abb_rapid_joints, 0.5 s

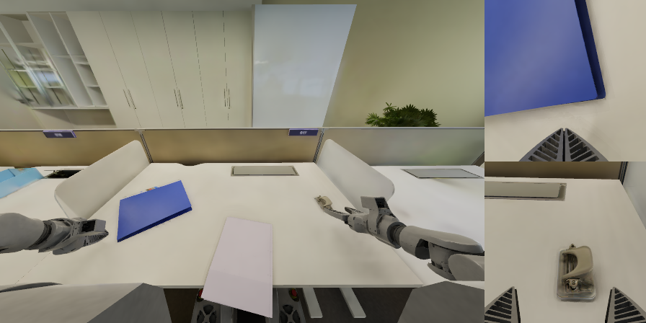R joints -108 -18 37 -142 28 -56 17, 305 -408 76, 83 4 -56, 5 -100 0, 89. L joints 154 60 -61 -119 8 20 -37, 213 600 42, 52 17 -84, -79 -27 -54, 0. Base. Camera -123 26 582, 87 0 -50, 0 -100 0
T_ROB_R: MoveAbsJ [-107.6,-18.0,37.4,-141.9,27.6,-56.0,16.8], vmax, fine, tool0;
T_ROB_R: g_MoveTo 88.8;
T_ROB_L: MoveAbsJ [153.7,59.8,-61.4,-119.1,7.5,19.6,-37.3], vmax, fine, tool0;
T_ROB_L: g_MoveTo 0.0;
Set_base [0.0,0.0,0.0];

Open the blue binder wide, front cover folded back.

T_ROB_R: MoveAbsJ [-103.7,-18.8,36.9,-140.8,27.9,-59.6,14.5], vmax, fine, tool0;
T_ROB_R: g_MoveTo 90.3;
T_ROB_L: MoveAbsJ [153.3,60.8,-59.2,-117.2,7.5,18.9,-35.3], vmax, fine, tool0;
